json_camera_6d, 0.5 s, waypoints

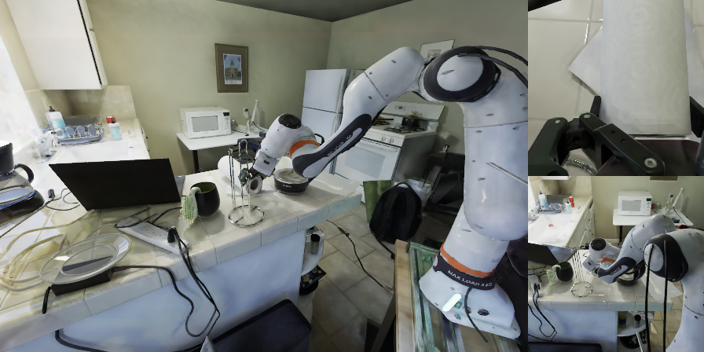R -55 29 879, -39 57 72, 82 -16 56, 81. Camera 771, 1 -91 -42
{"arm": {"position": [-0.055, 0.029, 0.879], "rotation": [-0.431, -0.806, 0.406, 0.816, -0.156, 0.557], "gripper": 0.081}}

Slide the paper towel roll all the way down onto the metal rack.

{"arm": {"position": [-0.023, -0.149, 0.750], "rotation": [-0.099, -0.666, 0.739, 0.955, 0.145, 0.259], "gripper": 0.040}}
